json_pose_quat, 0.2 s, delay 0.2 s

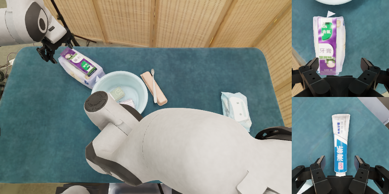R 260 69 85, -14 -16 -98, -75 66 0, 60. L 583 359 202, -1 0 -100, -85 53 0, 85. Camera 142 -19 858, 38 2 -93, 6 -100 1
{"right": {"position": [0.260, 0.069, 0.085], "rotation": [0.097, 0.410, -0.906, 0.044], "gripper": 0.060}, "left": {"position": [0.583, 0.359, 0.202], "rotation": [0.003, 0.483, -0.876, 0.001], "gripper": 0.085}}

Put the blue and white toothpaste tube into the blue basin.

{"right": {"position": [0.261, 0.072, 0.078], "rotation": [0.097, 0.411, -0.906, 0.042]}}
